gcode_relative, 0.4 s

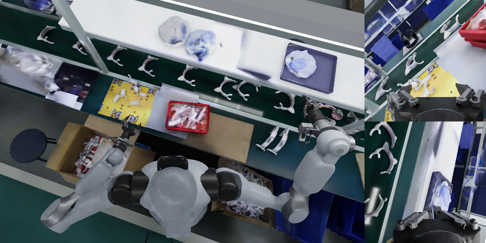R 388 -628 493, 89 -12 -45, 46 9 88, 4. L 423 262 140, 88 -28 -38, -47 -65 -60, 90. Camera 1 -21 1312, 32 -2 -95, -3 -100 1

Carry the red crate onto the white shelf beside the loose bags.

T1 G91 G1 X-11.0 Y39.6 Z-19.7 A-2.3 B-1.8 C5.2 S10.5
T2 G91 G1 X0.6 Y-10.2 Z1.5 A6.0 B-3.8 C-4.3 S89.8
